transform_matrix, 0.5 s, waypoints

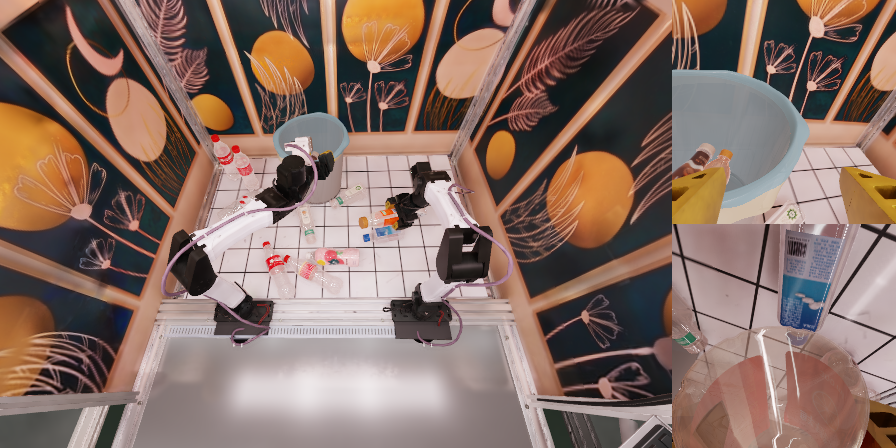R 292 -215 156, 9 45 -89, -93 -28 -24, 56. L 403 33 357, 94 -32 -13, -27 -92 29, 64. Camera -211 -42 954, 51 3 -86, 0 -100 -3
right matrix: 0.351 -0.932 0.094 0.292 -0.852 -0.276 0.445 -0.215 -0.388 -0.237 -0.891 0.156; gripper: 0.056
left matrix: 0.208 -0.272 0.940 0.403 0.235 -0.918 -0.318 0.033 0.949 0.287 -0.127 0.357; gripper: 0.064

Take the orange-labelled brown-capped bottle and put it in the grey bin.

right matrix: 0.244 -0.959 0.143 0.395 -0.549 -0.015 0.836 -0.111 -0.799 -0.282 -0.530 0.231; gripper: 0.050
left matrix: 0.100 -0.220 0.970 0.304 0.757 -0.616 -0.218 -0.009 0.646 0.756 0.104 0.310; gripper: 0.066
